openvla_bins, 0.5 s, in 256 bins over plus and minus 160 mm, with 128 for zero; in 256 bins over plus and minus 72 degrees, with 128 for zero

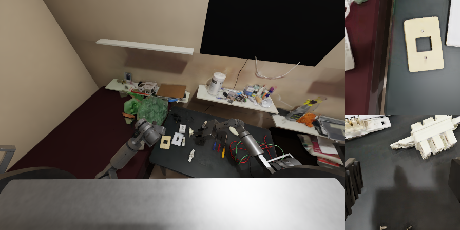R 215 153 971, -59 34 73, 44 -62 65, 58. L -119 114 829, 9 25 97, 98 17 -14, 96. Base. Camera 953, 0 -62 -79

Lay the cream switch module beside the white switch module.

143 103 151 144 99 104 154 128 128 128 128 128 128 255 128 128 128
